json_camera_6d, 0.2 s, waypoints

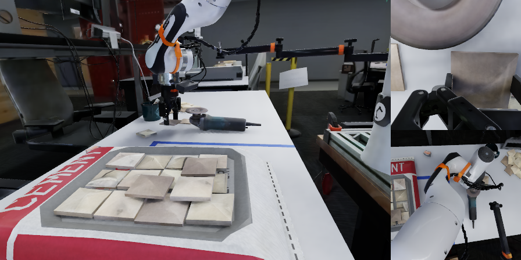R -106 -35 989, 2 94 33, -42 30 -85, 74. Camera 310, -6 -95 -31
{"arm": {"position": [-0.106, -0.035, 0.989], "rotation": [0.906, 0.126, -0.403, -0.422, 0.305, -0.854], "gripper": 0.074}}

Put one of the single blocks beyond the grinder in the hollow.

{"arm": {"position": [-0.105, -0.037, 0.988], "rotation": [0.909, 0.123, -0.398, -0.416, 0.308, -0.855], "gripper": 0.048}}
